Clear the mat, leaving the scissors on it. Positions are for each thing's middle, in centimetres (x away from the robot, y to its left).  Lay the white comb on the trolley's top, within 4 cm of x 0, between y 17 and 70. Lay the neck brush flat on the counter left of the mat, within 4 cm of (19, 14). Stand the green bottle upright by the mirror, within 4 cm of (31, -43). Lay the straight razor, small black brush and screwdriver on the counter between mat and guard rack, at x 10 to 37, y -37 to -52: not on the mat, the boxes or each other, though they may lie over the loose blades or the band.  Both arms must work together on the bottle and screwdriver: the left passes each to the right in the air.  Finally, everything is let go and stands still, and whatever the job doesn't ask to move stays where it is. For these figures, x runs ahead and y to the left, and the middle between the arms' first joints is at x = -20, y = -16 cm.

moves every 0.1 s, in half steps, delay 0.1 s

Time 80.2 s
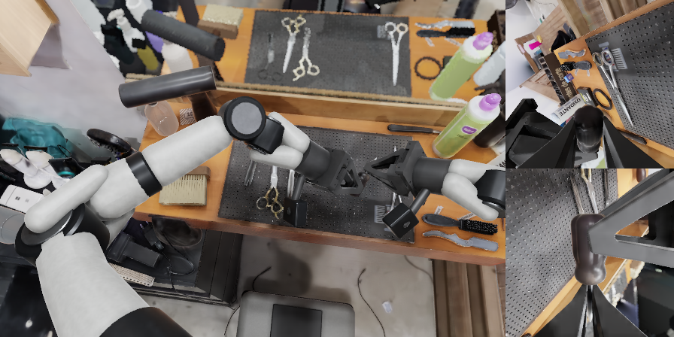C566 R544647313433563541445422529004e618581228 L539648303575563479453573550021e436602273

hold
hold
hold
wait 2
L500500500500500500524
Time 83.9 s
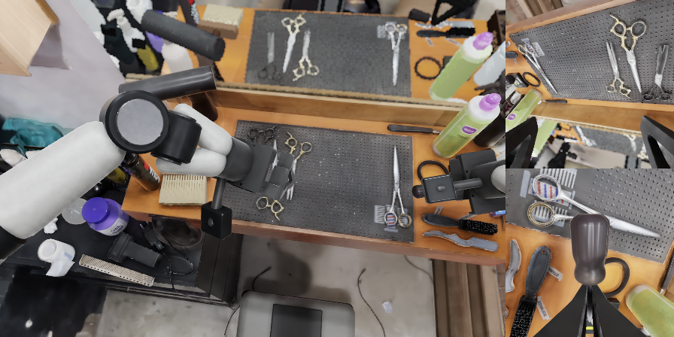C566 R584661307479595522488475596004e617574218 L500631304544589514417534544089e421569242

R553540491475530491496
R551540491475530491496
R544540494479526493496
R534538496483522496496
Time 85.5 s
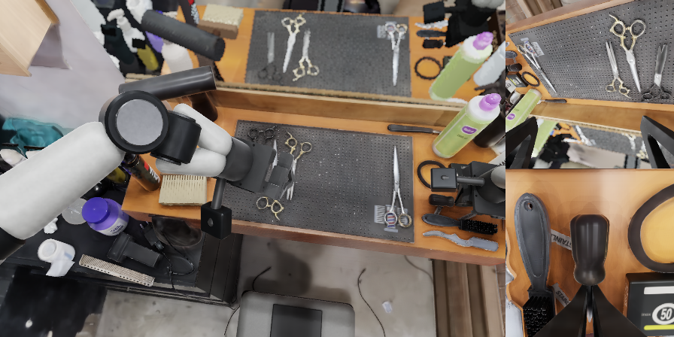C566 R598679304490599501517501598004e618582228 L500631304544589515417534544089e421569242

R504508501500500498516
R504506501502500498513
R504506501
R504506499
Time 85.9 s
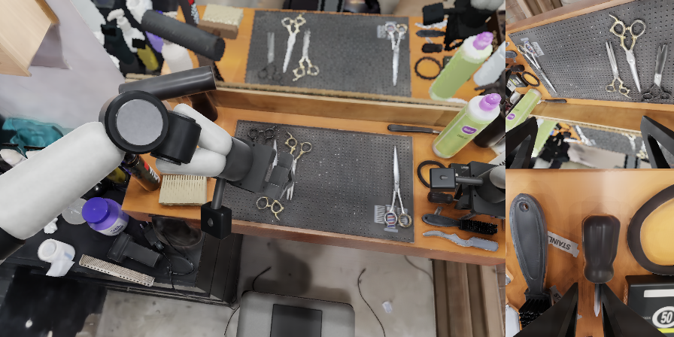C566 R598679305490599501517501598018e618582229 L500631304544589515417534544089e421569242

R504504501
R502502502
R502502500
hold
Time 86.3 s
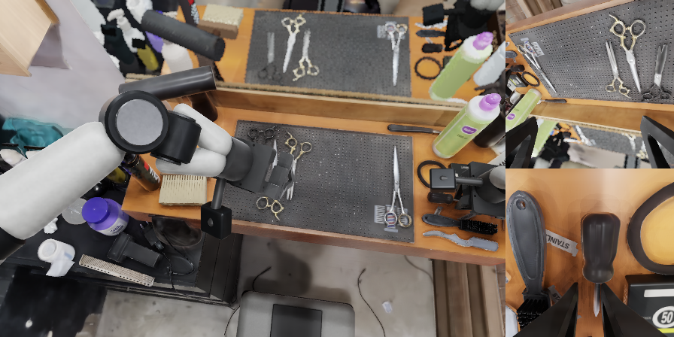C566 R599680305491600502517500598019e618582229 L500631304544589515417534544089e421569242

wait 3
R500488500
R500474500
R500446498
R495420495498496500500
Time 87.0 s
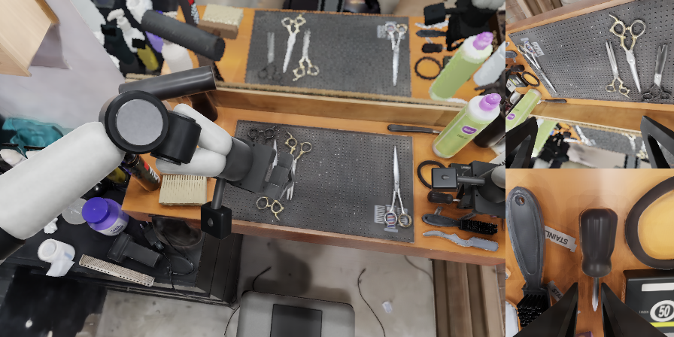C566 R599677305491600502518500598019e618581228 L500631304544589515417534544089e421569242

R485404480498490500540
R478400467500484502540
R473406463502480502540
R476420459498480500537
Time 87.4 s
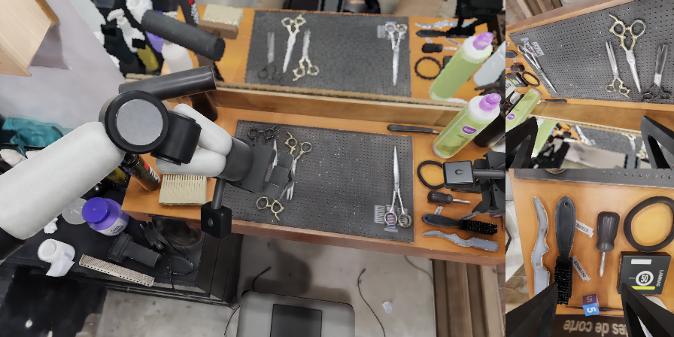C566 R596659301492600502509499600058e617573220 L500631304544589515417534544089e421569242

R484448470498486500525
R492468485500492500511
R497488490
R495496493
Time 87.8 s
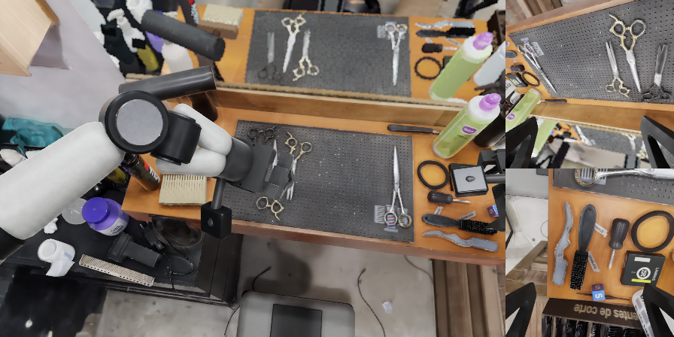C566 R594650296491600501502499600089e615568213 L500631304544589515417534544089e421569242

R496498497
R498498496
R498498496
R498498496
R498498496
hold
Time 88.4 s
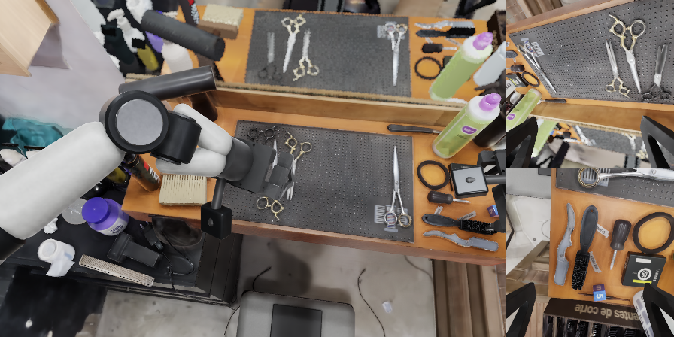C566 R593650296491600500501500600089e615568212 L500631304544589515417534544089e421569242

hold
hold
hold
hold
